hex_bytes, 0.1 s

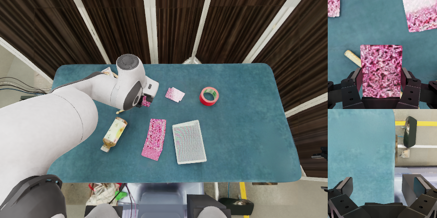R 506 542 -15, 1 100 -2, -2 -2 -100, 85. L -107 731 326, 1 100 5, -31 5 -95, 52. Camera 846, 0 94 35, 100 0 0

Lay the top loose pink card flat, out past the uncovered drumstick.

8008008008008008000037738767D37F57FD7E9A69
